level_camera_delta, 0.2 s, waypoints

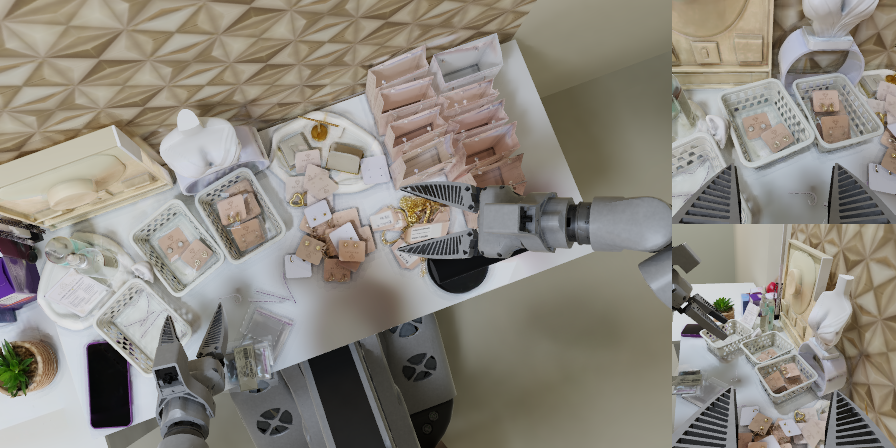R 112 1065 137, -86 51 9, 4 -9 99, 81. L -238 1227 -12, -9 73 68, 97 -9 23, 81. Camera 1386, 0 99 12, 100 0 0

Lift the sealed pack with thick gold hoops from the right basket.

R490491510505495498493 L490480524500502504493
